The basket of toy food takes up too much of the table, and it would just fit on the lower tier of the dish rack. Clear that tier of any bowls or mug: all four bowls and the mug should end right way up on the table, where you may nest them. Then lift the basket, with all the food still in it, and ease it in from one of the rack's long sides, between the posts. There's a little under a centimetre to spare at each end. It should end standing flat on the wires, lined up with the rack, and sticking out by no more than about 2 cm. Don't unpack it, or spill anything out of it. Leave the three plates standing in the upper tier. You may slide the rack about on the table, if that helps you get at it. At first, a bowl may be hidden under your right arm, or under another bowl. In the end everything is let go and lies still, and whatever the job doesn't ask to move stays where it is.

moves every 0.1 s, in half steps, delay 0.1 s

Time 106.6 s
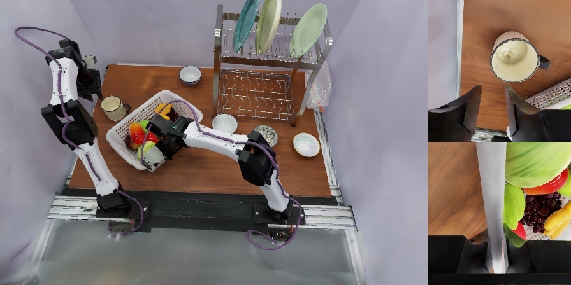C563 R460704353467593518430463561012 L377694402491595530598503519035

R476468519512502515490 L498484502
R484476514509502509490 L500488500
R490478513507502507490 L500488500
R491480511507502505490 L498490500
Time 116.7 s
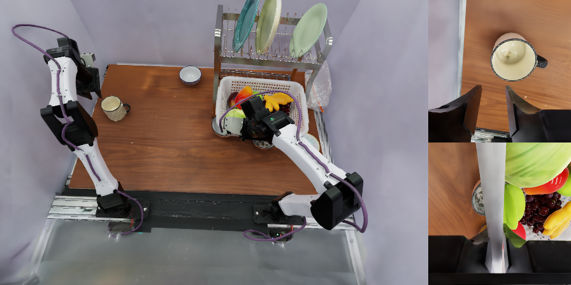C563 R545686360497588547507453588012 L377691402490594532598504519035

R498500518
R499498520
R499498522
R499498526
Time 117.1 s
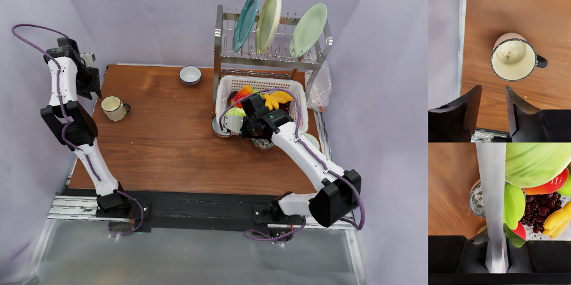C563 R546687362497588547508454588012 L377691402490594532598504519035

R497500527
R499500524
R498500518
R498498518
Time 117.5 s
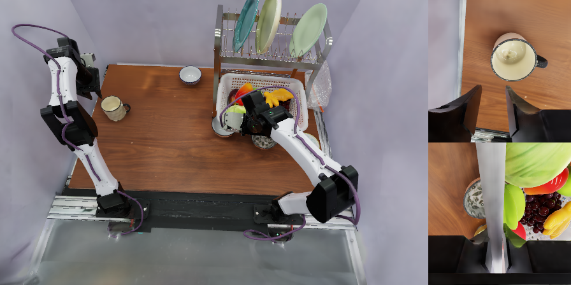C563 R546687365497588547508454588012 L377691402490594532598504519035

R497496521
R495496521
R495498523502498502490
R497498523
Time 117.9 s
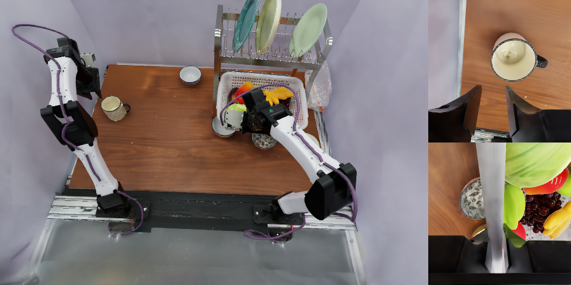C563 R546687367497588547508454588012 L377691402490594532598504519035

R497498521
R497498525504498501490
R497498525
R497498527504496501490
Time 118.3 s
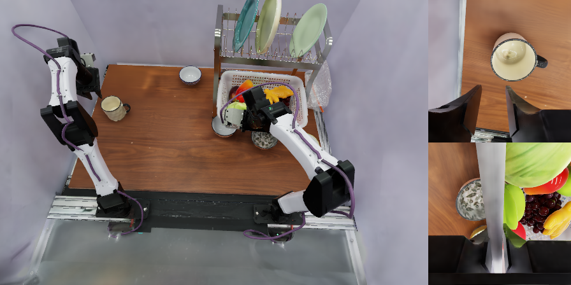C563 R546687369498588547508453588012 L377691402490594532598504519035

R497498525
R497496527
R495496527504496501490
R496496529506496501490
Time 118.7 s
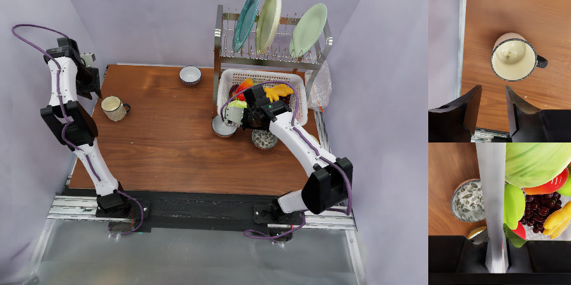C563 R547687372498588547508453588012 L377691402490594532598504519035

R495496525506496501490
R495496525504498501490
R495496527
R498498531504498501490
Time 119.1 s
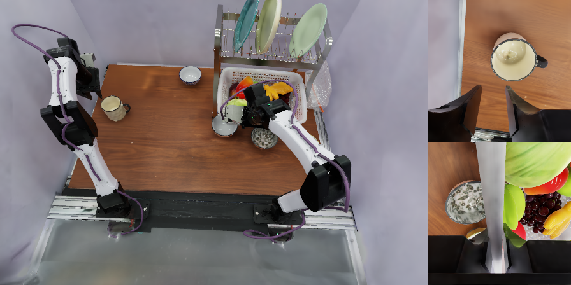C563 R547688374498587548508452587012 L377691402490594532598504519035

R497498527504498501490
R497498527506496501490
R495496527506496501490
R496496529506496503490
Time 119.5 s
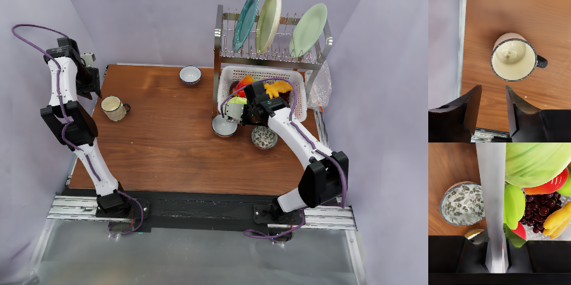C563 R547688376498587549508452587012 L377691402490594532598504519035

R496494529506496503490
R496494529506498503490
R496494529506496503490
R494494531506496503490
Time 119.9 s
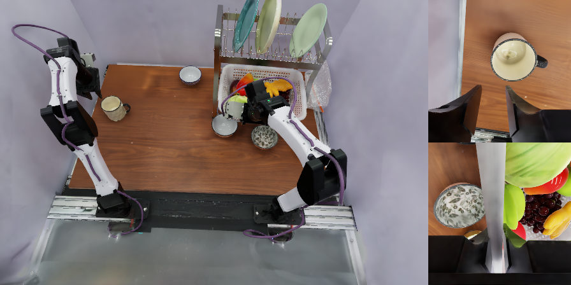C563 R548689379498587549508451587012 L377691402490594532598504519035

R494494529506496501490
R494494529506496501490
R494494531506496503490
R496494531506498503490
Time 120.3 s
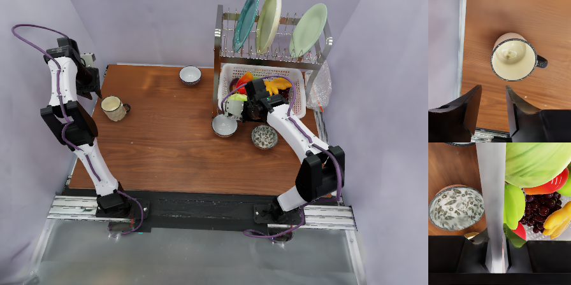C563 R548689381498587550507450586012 L377691402490594532598504519035

R496494531506498503490
R496494531508498503490
R494494531508496503490
R496494531508496503490
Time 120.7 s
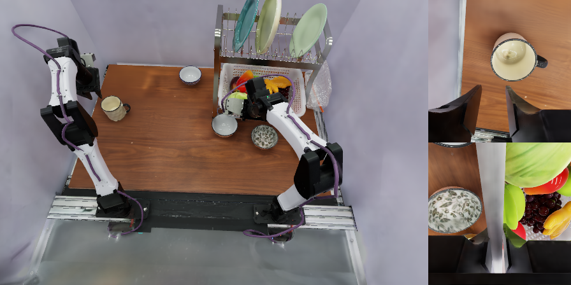C563 R548690384498586551508450586012 L377691402490594532598504519035

R496494531508496503490
R494494531508496503490
R494494533508496503490
R492494533508496503490
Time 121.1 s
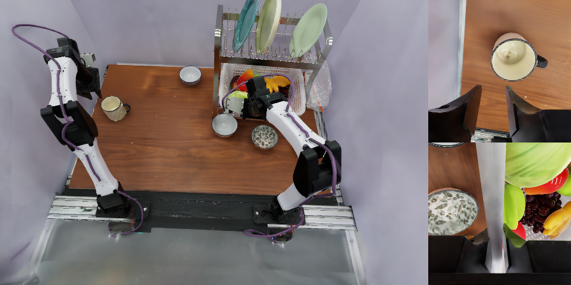C563 R549690386499586551507449586012 L377691402490594532598504519035

R494492531508498503490
R494494531508498503490
R494494531508498503490
R494496535508496503490
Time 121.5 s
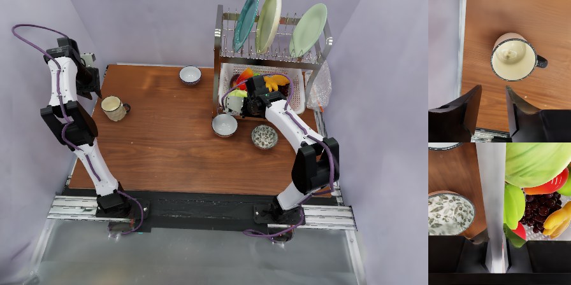C563 R548691388499586552507448585012 L377691402490594532598504519035

R496494533508496503490
R496494533508496503490
R494494531508496503490
R492494533509496505490
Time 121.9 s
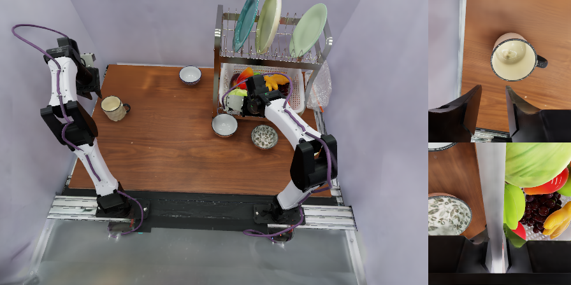C563 R549693391499585552507448585012 L377691402490594532598504519035

R492492529509496505490
R492492529509496505490
R494492531508496503490
R492494533508496503490
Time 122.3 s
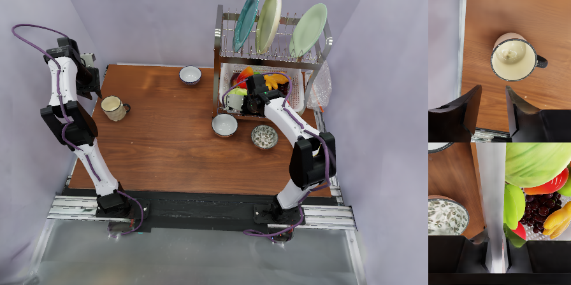C563 R549694393499585552507448585012 L377691402490594532598504519035

R494496535508496503490
R494498535509498505490
R494496531509498505490
R494494531509498505490
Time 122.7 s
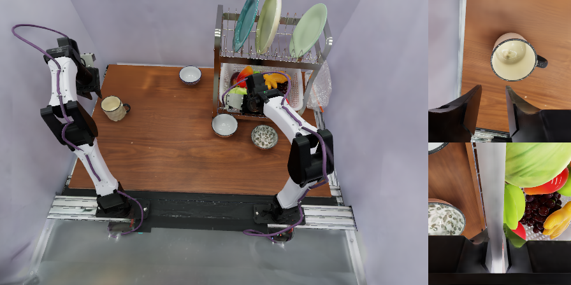C563 R549695395500585553507448585012 L377691402490594532598504519035

R494494533509496505490
R492492529509496505490
R494492531511496505490
R494492529511496505490
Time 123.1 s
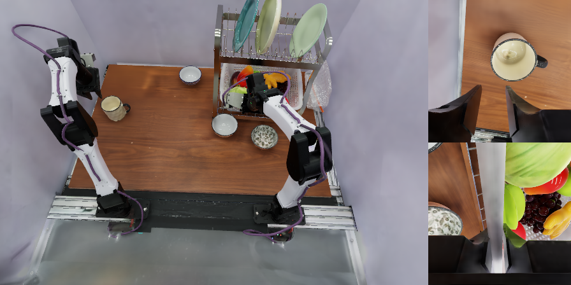C563 R550696397500585553507447585012 L377691402490594532598504519035

R493496527511496505490
R493502525509496505490
R494508517506496503490
R493512511
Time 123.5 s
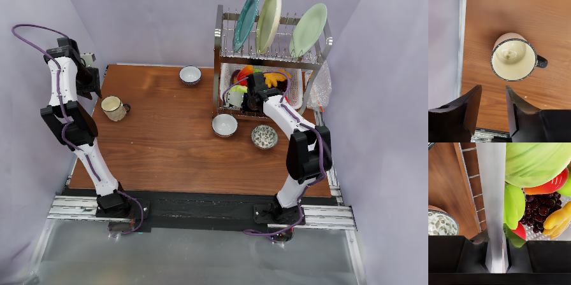C563 R550696399499584555508446584012 L377691402490594532598504519035

R495512507
R495512507
R496514502
R496514500
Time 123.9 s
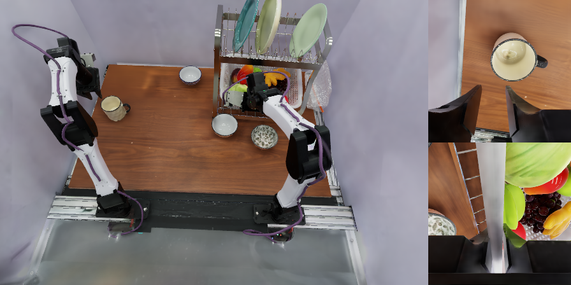C563 R550696400499583556508444583012 L377691402490594532598504519035

R496516500
R496516500
R498514498
R498510498
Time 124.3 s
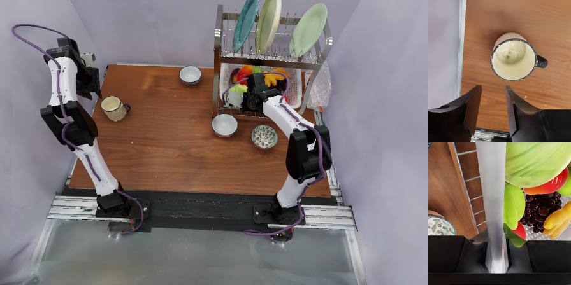C563 R549697400498583556507444583012 L377691402490594532598504519035

hold
hold
hold
hold
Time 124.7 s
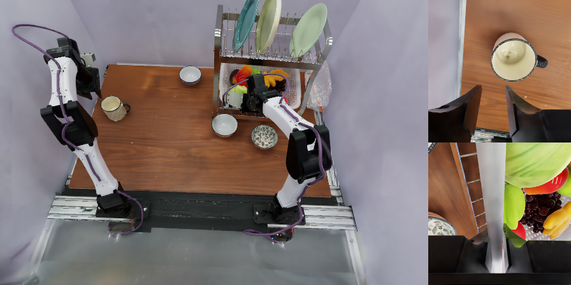C563 R549698400497583556507444583012 L377691402490594532598504519035

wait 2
R500496500500500500514
R500492502500500500511
R500492504500502500510
R502506488488500500500
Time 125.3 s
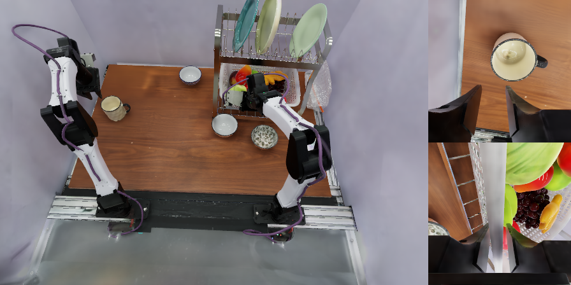C563 R549696403497579561507440579023 L377691402490594532598504519035

R502510486486502500500
R502512488484500500500
R504516485484500498500
R504522481482500498500
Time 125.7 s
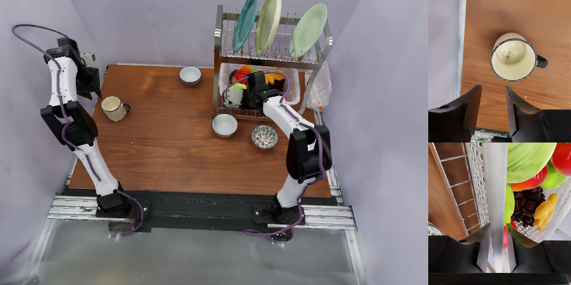C563 R549694404496578563507438578023 L377691402490594532598504519035

R500514466480500499508
R496498452480502499508
R492476436480502499519
R492454420478502499513
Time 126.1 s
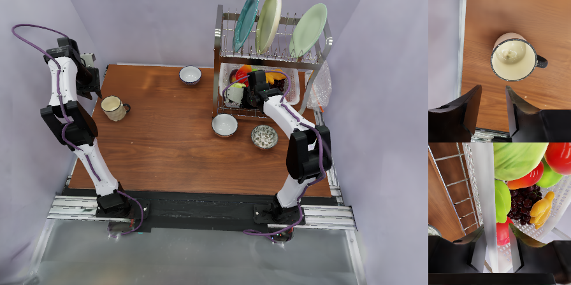C563 R549692405497577564507437577032 L377691402490594532598504519035

R485440393478500499519
R482442373474502499511
R486468373472502499508
R496496384469504498500
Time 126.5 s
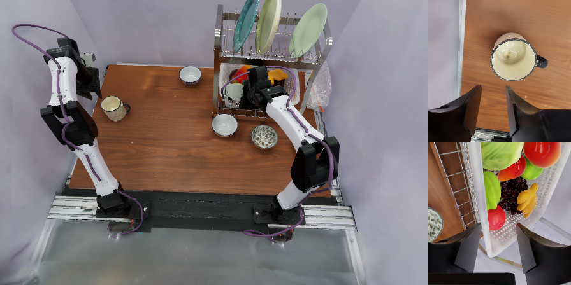C563 R546678398496574567506433574052 L377691402490594532598504519035

R503530397465506496500
R506550406461506495500
R505558413461504495500
R507560414461504495500
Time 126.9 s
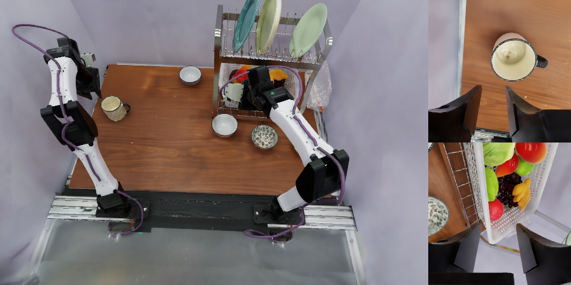C563 R545671392495572569507431572053 L377691402490594532598504519035

R507560414463504495500
R507562414463504495500
R508562416463504493500
R508564422463504493500
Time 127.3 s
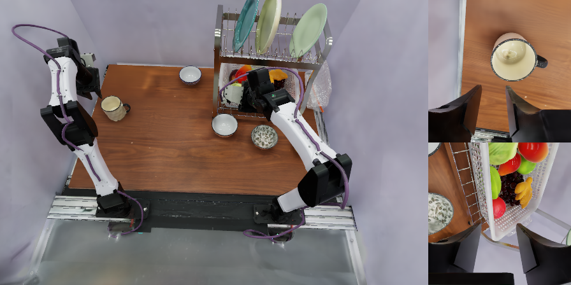C563 R544670389494572569508432573053 L377691402490594532598504519035

R511564428463504493500
R512566432463504493500
R512566436463502493500
R510566436463502493500
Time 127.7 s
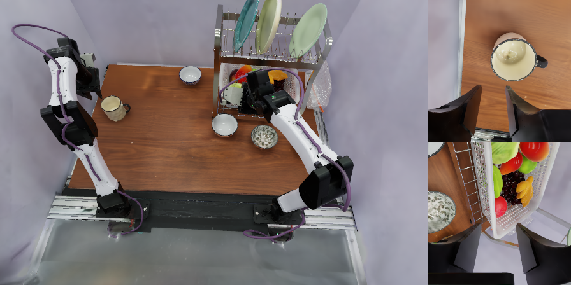C563 R544670387495572569508432573053 L377691402490594532598504519035

R510566436463502495500
R511562440465502494500
R510548448469500494500
R509536459475500495500
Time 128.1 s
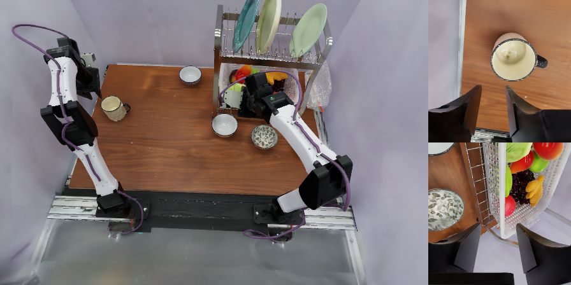C563 R544674384496577564509436577053 L377691402490594532598504519035

R508526467479498495500
R507520475485498496500
R506514483489498495500
R503508492494500497500
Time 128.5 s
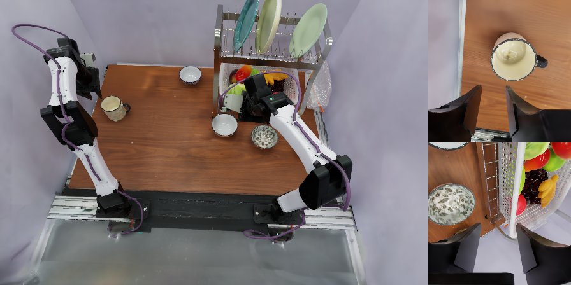C563 R545677380497581558508442581053 L377691402490594532598504519035

R501504496
hold
R500498504
R499498506
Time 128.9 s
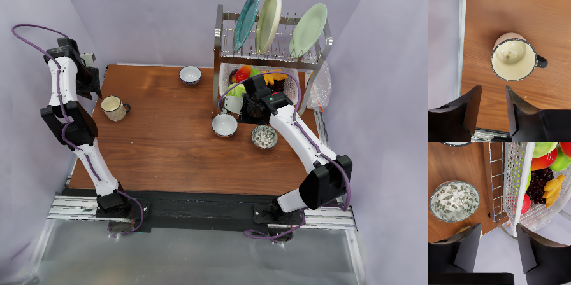C563 R545678379498583556507445583053 L377691402490594532598504519035

R499498506
R499496506
R501498506
R501498506
R501498506
R501498506
R499498506
R499496506
R500496504
R500494504
R500492504
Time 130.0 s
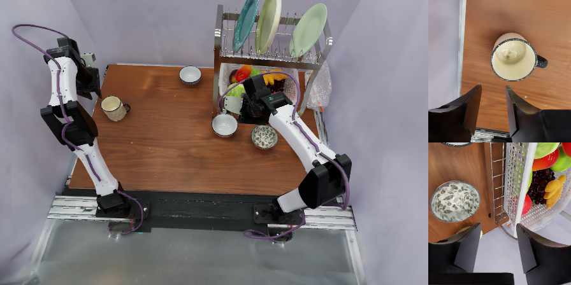C563 R545679379498583555507445583053 L377691402490594532598504519035

R500492504
R500494502
R500494502
R500496502
R500496500
hold
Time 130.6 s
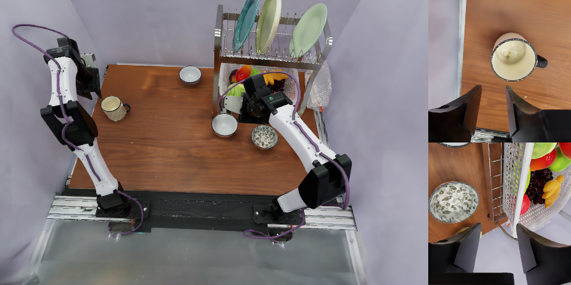C563 R545678379498583556507444583053 L377691402490594532598504519035

hold
hold
hold
hold
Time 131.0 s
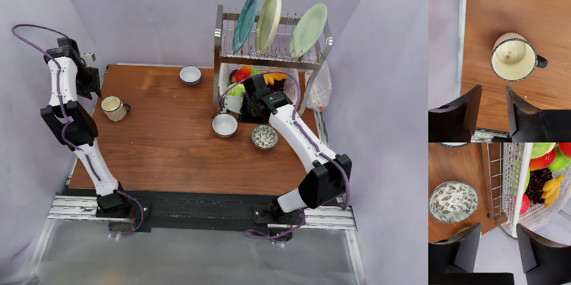C563 R545678379498583556507444583053 L377691402490594532598504519035

hold
hold
hold
hold
